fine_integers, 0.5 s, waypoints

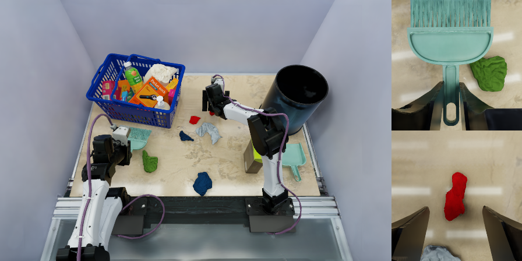R 490 -94 61, 75 0 -66, 0 -100 0, 76. L 201 293 115, 70 -13 -70, -18 -98 0, 21. Camera -163 9 978, 48 -1 -88, 0 -100 1
48989,-9373,6146,-28619,16,-12953,7615,20133,29349,11518,28186,-2541,11850,2132

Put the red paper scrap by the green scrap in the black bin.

48805,-9354,5905,-28672,-49,-12803,7658,21279,42497,6957,28183,-888,14666,0
